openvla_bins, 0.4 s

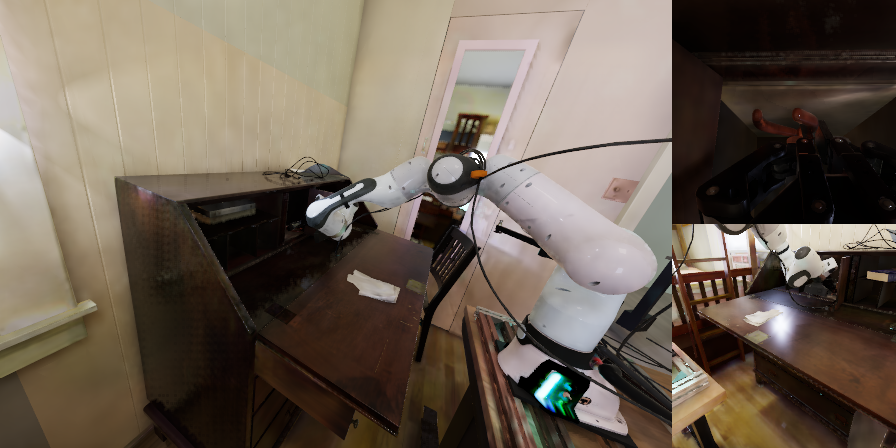R -204 18 1009, -77 32 55, -50 23 -84, 10. Camera 419, 16 -93 -33

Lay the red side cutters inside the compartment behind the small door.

112 131 137 129 128 129 0
